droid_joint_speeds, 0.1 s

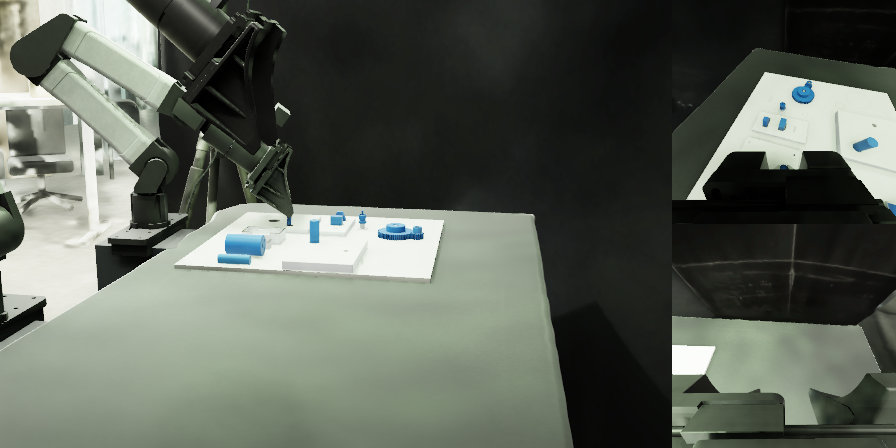R joints 1 71 70 -40 0 -1, 337 -243 236, 75 2 -66, 3 -100 1, 73. L joints 15 44 11 -4 1 0, 230 309 43, 78 20 -60, 25 -97 1, 10. Camera 558 -1025 333, -17 96 -22, 98 18 0

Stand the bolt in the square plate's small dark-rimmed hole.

[0.00, 0.00, 0.00, 0.00, 0.00, 0.00, 0.01, 0.00, 0.13, 0.02, -0.01, 0.00, 0.01, 1.00]
